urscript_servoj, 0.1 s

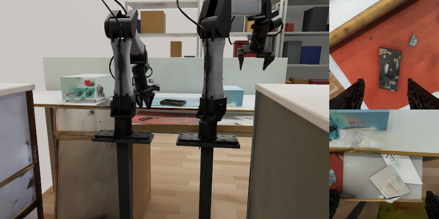R joints -45 88 93 -75 -21 -43, 275 -339 253, 48 3 -88, 2 -100 -2, 94. L joints 0 88 55 -45 6 29, 294 135 65, 18 -10 -98, -50 -87 0, 49. Camera -828 -113 300, 97 13 -21, 14 -99 0
servoj([-0.7918, 1.5346, 1.6271, -1.3164, -0.3664, -0.7490]) # right
rq_move(0) # right
servoj([0.0052, 1.5377, 0.9517, -0.7930, 0.0994, 0.5060]) # left
rq_move(121) # left

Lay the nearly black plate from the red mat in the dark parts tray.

servoj([-0.7922, 1.5335, 1.6331, -1.3188, -0.3631, -0.7485]) # right
servoj([-0.0122, 1.5766, 0.9333, -0.7678, 0.0900, 0.5338]) # left
rq_move(125) # left
